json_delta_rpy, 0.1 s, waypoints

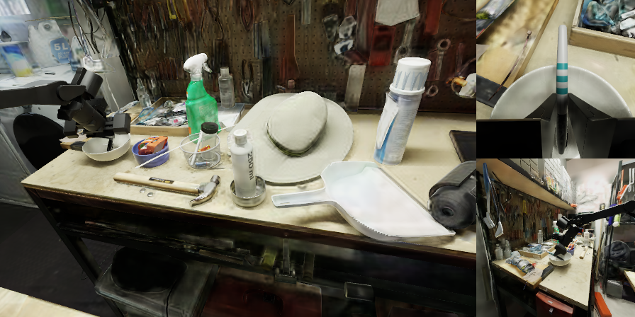R 576 9 56, 56 19 -81, 30 -95 -1, 9. Camera -14 -617 438, 78 26 -56, 27 -96 -8

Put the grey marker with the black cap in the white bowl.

{"arm": {"position": {"x": -0.3, "y": 0.0, "z": -1.2}, "rotation": {"roll": 0.0, "pitch": -0.1, "yaw": 0.0}, "grip": 0.00}}
